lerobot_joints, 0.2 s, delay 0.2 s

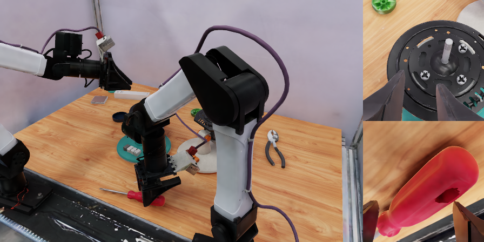R joints 63 96 54 -49 2 114, 103 -46 26, 1 -4 -100, -78 -62 2, 57. L joints -10 74 44 14 42 11, 353 131 221, 58 -79 -21, -80 -59 1, 25. Camera -369 -308 585, 81 28 -52, 33 -94 1
{"right_j1.pos": 62.5, "right_j2.pos": 96.3, "right_j3.pos": 53.8, "right_j4.pos": -49.1, "right_j5.pos": 2.3, "right_j6.pos": 114.1, "right_grip.pos": 66, "left_j1.pos": -10.3, "left_j2.pos": 73.9, "left_j3.pos": 44.1, "left_j4.pos": 13.6, "left_j5.pos": 42.1, "left_j6.pos": 11.3, "left_grip.pos": 28}

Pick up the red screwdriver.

{"right_j1.pos": 57.3, "right_j2.pos": 100.8, "right_j3.pos": 58.2, "right_j4.pos": -48.2, "right_j5.pos": 2.5, "right_j6.pos": 108.8, "right_grip.pos": 50, "left_j1.pos": -10.3, "left_j2.pos": 73.9, "left_j3.pos": 44.1, "left_j4.pos": 13.6, "left_j5.pos": 42.1, "left_j6.pos": 11.3, "left_grip.pos": 28}
